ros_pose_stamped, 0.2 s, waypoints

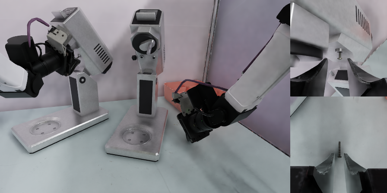R 368 -253 21, 77 -6 -64, 16 -95 27, 15. L 597 124 268, 74 -63 23, -50 -75 -44, 31. Camera -114 55 399, 89 -25 -38, -27 -96 2
right_pose: {position: {x: 0.3677, y: -0.2534, z: 0.0212}, orientation: {x: 0.897, y: 0.129, z: 0.414, w: 0.091}}
right_gripper: {position: 0.0152}
left_pose: {position: {x: 0.5970, y: 0.1241, z: 0.2678}, orientation: {x: 0.518, y: -0.343, z: 0.778, w: 0.090}}
left_gripper: {position: 0.0306}

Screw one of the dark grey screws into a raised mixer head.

right_gripper: {position: 0.0150}
left_pose: {position: {x: 0.5958, y: 0.1193, z: 0.2661}, orientation: {x: 0.512, y: -0.353, z: 0.777, w: 0.098}}
left_gripper: {position: 0.0321}
